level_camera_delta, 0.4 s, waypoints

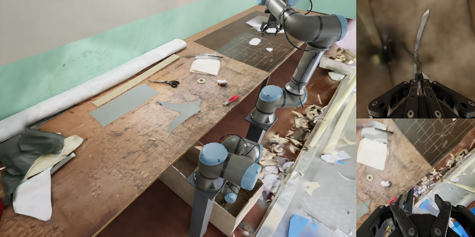R 647 605 1478, 0 100 0, 100 0 7, 87. L 377 1689 755, -19 98 -9, 80 21 56, 9. Camera 962, 0 69 72, 100 0 0

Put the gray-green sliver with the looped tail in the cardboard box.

R500500500500500500501 L500500500500500500540
